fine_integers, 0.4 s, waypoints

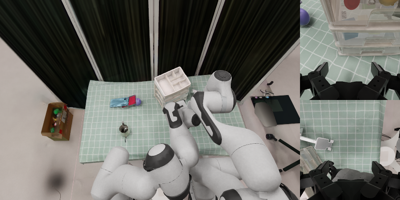R 337 -250 311, 2 0 -100, -100 -1 -2, 85. L 445 -103 89, 57 28 -77, 43 -90 0, 85. Camera -114 50 1233, 49 1 -87, -2 -100 -2
33681,-25046,31070,-22186,22025,-246,8491,44483,-10299,8934,-27493,-6238,-9906,8499

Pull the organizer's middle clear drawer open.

33680,-25045,31069,-22187,22025,-246,8490,46789,-9254,7950,-27413,-6200,-10038,8500
